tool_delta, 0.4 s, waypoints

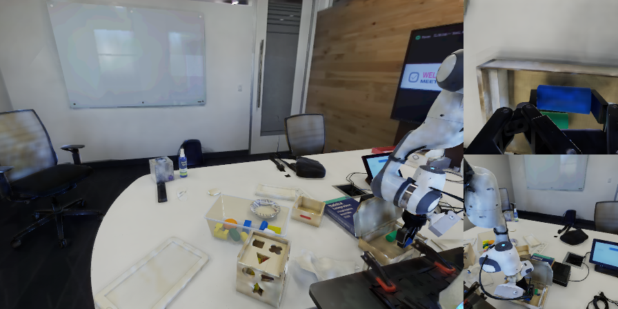R 716 640 726, 12 99 11, -87 16 -46, 64. Camera 679, 1 36 93, 100 -2 0

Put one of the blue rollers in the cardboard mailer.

R489493512500497503460
